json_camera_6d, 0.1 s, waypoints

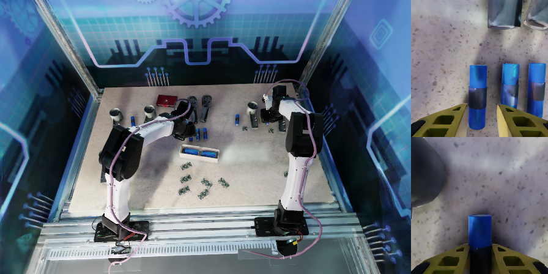R 312 -93 1111, -7 16 98, 99 -13 9, 18. L -77 -17 1029, 22 15 96, 96 -22 -18, 27. Camera 901, 0 -54 -84
{"right": {"position": [0.312, -0.093, 1.111], "rotation": [-0.141, -0.978, 0.151, 0.988, -0.129, 0.090], "gripper": 0.018}, "left": {"position": [-0.077, -0.017, 1.029], "rotation": [-0.188, -0.963, 0.192, 0.958, -0.223, -0.179], "gripper": 0.027}}

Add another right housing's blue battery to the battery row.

{"right": {"position": [0.306, -0.103, 1.038], "rotation": [-0.153, -0.978, 0.143, 0.986, -0.142, 0.086], "gripper": 0.005}, "left": {"position": [-0.114, -0.045, 0.994], "rotation": [-0.202, -0.968, 0.151, 0.950, -0.231, -0.212], "gripper": 0.027}}
